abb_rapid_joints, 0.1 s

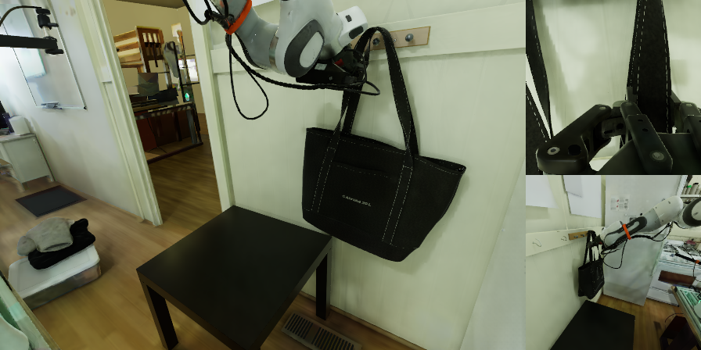R joints -18 41 10 -88 9 184 -8, 875 -172 132, 81 -9 -57, 20 97 14, 30. Camera 72 -421 192, 74 56 -39, 57 -81 -8
MoveAbsJ [-18.2,40.7,10.0,-87.7,8.9,183.9,-7.9], vmax, fine, tool0;
g_MoveTo 30.5;

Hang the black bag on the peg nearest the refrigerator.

MoveAbsJ [-26.6,36.6,16.8,-95.0,8.4,184.8,-11.6], vmax, fine, tool0;
g_MoveTo 0.0;
